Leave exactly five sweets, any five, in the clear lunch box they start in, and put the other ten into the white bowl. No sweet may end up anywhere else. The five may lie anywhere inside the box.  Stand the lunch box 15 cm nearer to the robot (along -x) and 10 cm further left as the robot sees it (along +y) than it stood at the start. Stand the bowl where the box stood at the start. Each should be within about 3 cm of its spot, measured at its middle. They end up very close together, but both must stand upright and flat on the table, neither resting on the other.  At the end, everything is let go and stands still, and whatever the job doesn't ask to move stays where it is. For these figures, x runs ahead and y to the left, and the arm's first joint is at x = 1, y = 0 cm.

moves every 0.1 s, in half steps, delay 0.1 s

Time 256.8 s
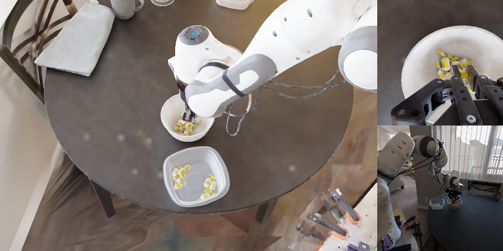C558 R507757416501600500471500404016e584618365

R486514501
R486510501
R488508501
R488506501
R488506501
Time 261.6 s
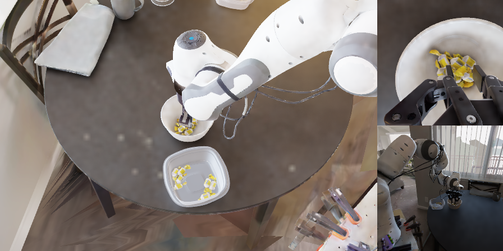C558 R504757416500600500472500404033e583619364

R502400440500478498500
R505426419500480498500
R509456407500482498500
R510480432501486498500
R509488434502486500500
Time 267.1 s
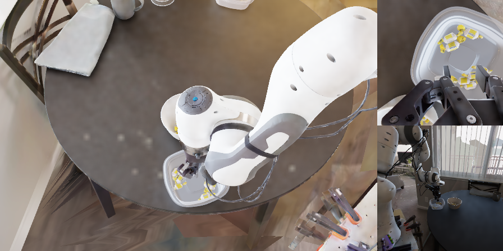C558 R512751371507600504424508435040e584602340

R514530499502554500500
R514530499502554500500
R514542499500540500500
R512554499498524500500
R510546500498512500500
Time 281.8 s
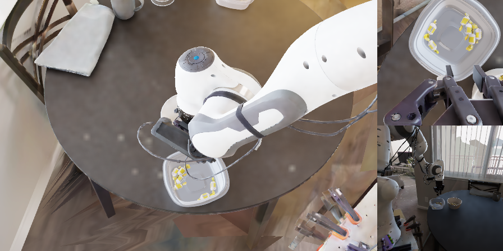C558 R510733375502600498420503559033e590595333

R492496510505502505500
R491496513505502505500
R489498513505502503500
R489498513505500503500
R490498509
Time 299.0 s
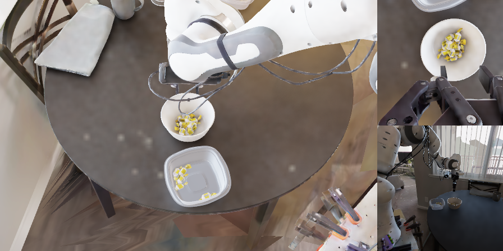C558 R503721415501600500400501503048e587603348

done
